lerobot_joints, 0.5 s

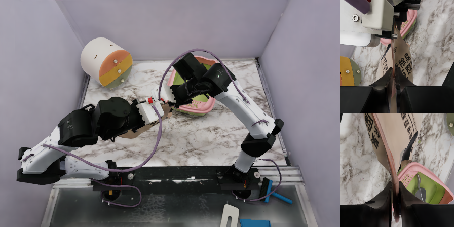R joints 51 98 125 -81 -19 -59, 219 4 334, 7 63 -77, 88 32 35, 9. L joints -74 61 94 -62 -22 16, 144 90 392, 60 -66 -45, -79 -43 -43, 6. Camera -175 10 951, 49 1 -87, -1 -100 -2
{"right_j1.pos": 51.1, "right_j2.pos": 98.4, "right_j3.pos": 125.1, "right_j4.pos": -80.9, "right_j5.pos": -19.4, "right_j6.pos": -59.2, "right_grip.pos": 11, "left_j1.pos": -74.1, "left_j2.pos": 61.0, "left_j3.pos": 93.6, "left_j4.pos": -61.7, "left_j5.pos": -22.2, "left_j6.pos": 16.5, "left_grip.pos": 7}

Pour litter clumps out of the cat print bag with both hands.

{"right_j1.pos": 51.0, "right_j2.pos": 97.9, "right_j3.pos": 124.7, "right_j4.pos": -80.7, "right_j5.pos": -20.6, "right_j6.pos": -59.0, "right_grip.pos": 0, "left_j1.pos": -74.3, "left_j2.pos": 61.1, "left_j3.pos": 93.8, "left_j4.pos": -61.6, "left_j5.pos": -22.9, "left_j6.pos": 17.0, "left_grip.pos": 0}
